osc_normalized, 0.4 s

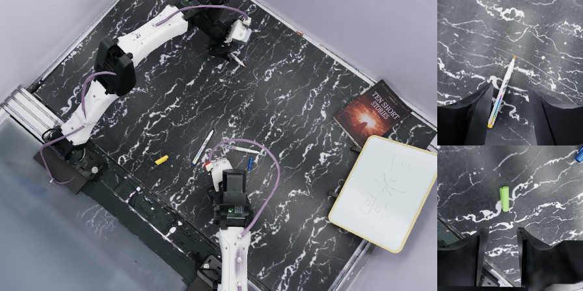R 183 -159 68, 13 22 -97, 89 -46 1, 42. L 554 134 64, 22 -73 -64, -96 -29 1, 50. Camera 159 -132 1101, 13 11 -99, 64 -77 0

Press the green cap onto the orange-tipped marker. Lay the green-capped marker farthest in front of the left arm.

[0.046, 0.118, -0.148, 0.010, 0.001, 0.035, 0.10, 0.046, 0.088, -0.146, -0.002, -0.004, 0.001, -0.08]
